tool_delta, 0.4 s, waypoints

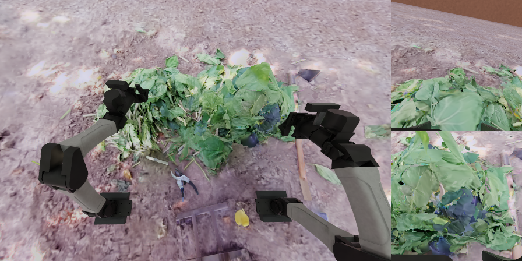R 418 568 211, 0 68 73, 100 0 0, 74. L -279 651 449, 24 20 95, 96 -18 -21, 73. Camera 838, 2 95 32, 100 -2 0

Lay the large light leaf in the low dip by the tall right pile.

R500500500500500500500 L486501503500500500501
